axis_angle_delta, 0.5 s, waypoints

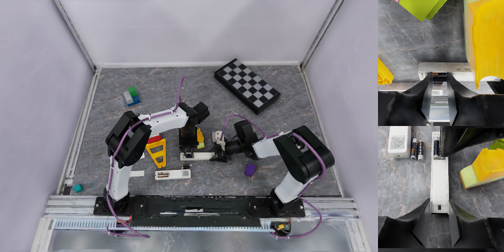R 213 -59 24, -2 90 -45, 100 2 0, 29. L 229 39 34, 0 0 -100, 3 -100 0, 22. Camera -161 7 953, 49 3 -87, 1 -100 -3

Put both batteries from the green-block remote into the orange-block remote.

right position: -0.4 0.0 -0.1; rotation: -0.14 0.93 0.32 0.9; gripper: 1.8
left position: -0.2 0.0 1.9; rotation: 0.56 0.78 -0.27 1.0; gripper: 2.2
